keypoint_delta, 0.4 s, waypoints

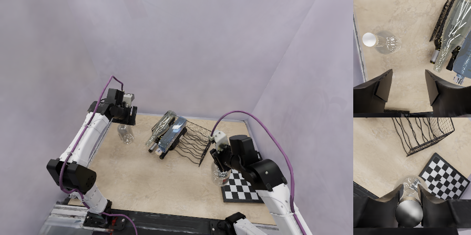R 203 579 302, -28 72 64, 81 -18 55, 29. L -254 587 527, 9 78 62, 99 1 -16, 64. Camera 873, 2 72 70, 100 -3 0

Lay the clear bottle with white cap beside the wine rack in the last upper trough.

R499492502521483527473493495 L444518506480489524487490503
